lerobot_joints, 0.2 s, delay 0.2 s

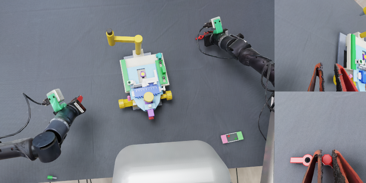R joints 17 146 -122 -33 -23 30, 680 -334 31, 70 18 -69, 23 -97 -2, 11. L joints -19 112 -27 -109 -72 60, 386 236 197, 71 -25 -66, 18 -84 51, 19. Camera 169 47 1035, 26 -3 -97, -10 -99 0
{"right_j1.pos": 17.0, "right_j2.pos": 146.2, "right_j3.pos": -122.2, "right_j4.pos": -32.9, "right_j5.pos": -23.2, "right_j6.pos": 29.8, "right_grip.pos": 11, "left_j1.pos": -19.1, "left_j2.pos": 112.5, "left_j3.pos": -26.9, "left_j4.pos": -108.6, "left_j5.pos": -71.9, "left_j6.pos": 60.2, "left_grip.pos": 19}

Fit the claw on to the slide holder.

{"right_j1.pos": 18.0, "right_j2.pos": 145.0, "right_j3.pos": -119.8, "right_j4.pos": -33.6, "right_j5.pos": -24.6, "right_j6.pos": 31.0, "right_grip.pos": 0, "left_j1.pos": -19.1, "left_j2.pos": 112.5, "left_j3.pos": -26.9, "left_j4.pos": -108.6, "left_j5.pos": -71.9, "left_j6.pos": 60.3, "left_grip.pos": 18}
